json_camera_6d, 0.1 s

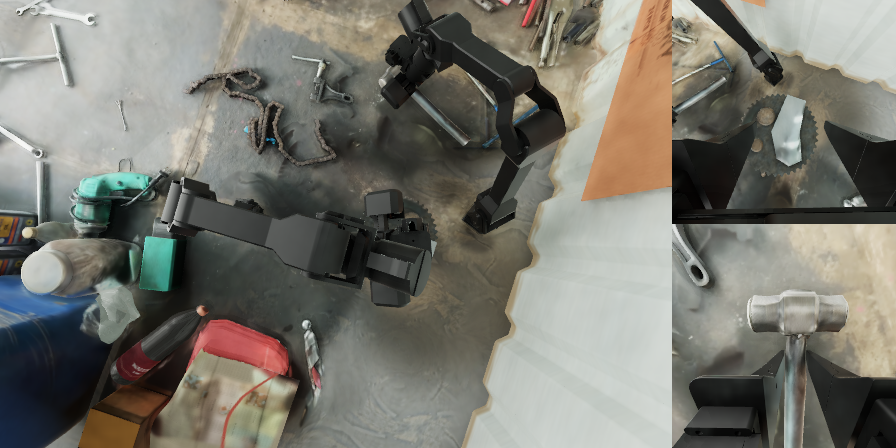R 188 -370 820, -8 -6 99, 71 -71 1, 21. L 124 39 565, 60 0 80, 7 100 -5, 79. Camera 861, -3 -4 -100
{"right": {"position": [0.188, -0.370, 0.820], "rotation": [-0.701, -0.706, -0.102, 0.709, -0.705, 0.011], "gripper": 0.021}, "left": {"position": [0.124, 0.039, 0.565], "rotation": [0.800, -0.081, -0.595, 0.066, 0.997, -0.047], "gripper": 0.079}}

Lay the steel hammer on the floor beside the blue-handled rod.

{"right": {"position": [0.189, -0.369, 0.825], "rotation": [-0.696, -0.711, -0.103, 0.714, -0.700, 0.009], "gripper": 0.000}, "left": {"position": [0.124, 0.039, 0.565], "rotation": [0.800, -0.080, -0.595, 0.065, 0.997, -0.046], "gripper": 0.080}}
